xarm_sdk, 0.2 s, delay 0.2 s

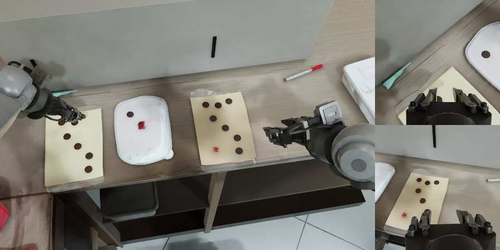R 497 -255 154, 62 17 -77, 26 -97 0, 53. L 680 261 43, 32 -28 -90, -68 -74 -1, 34. Camera 118 27 916, 48 -8 -88, -16 -99 0
right.set_servo_cartesian([496.6, -254.8, 154.4, -179.8, -39.7, 14.7])
right.set_gripper_position(507)
left.set_servo_cartesian([679.6, 260.8, 43.2, -179.6, -25.2, -42.8])
left.set_gripper_position(323)

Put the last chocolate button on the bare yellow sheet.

right.set_servo_cartesian([496.8, -255.0, 154.5, -179.8, -39.7, 14.7])
left.set_servo_cartesian([677.2, 193.3, 42.3, -179.5, -22.8, -46.3])
left.set_gripper_position(340)
